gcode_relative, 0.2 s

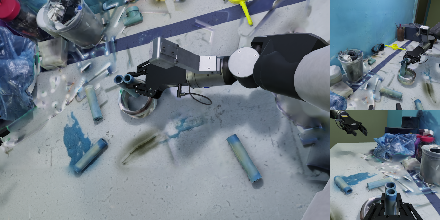R 414 11 89, 18 97 -14, 98 -18 0, 20. L 345 308 170, 53 -76 -38, -82 -57 0, 45. Camera 126 -244 685, 31 28 -91, -10 -94 -33

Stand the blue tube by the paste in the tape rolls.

T1 G91 G1 X1.8 Y-0.1 Z-4.9 A0.0 B0.0 C0.0 S0.0
T2 G91 G1 X0.1 Y0.0 Z0.3 A0.0 B0.0 C0.0 S43.7
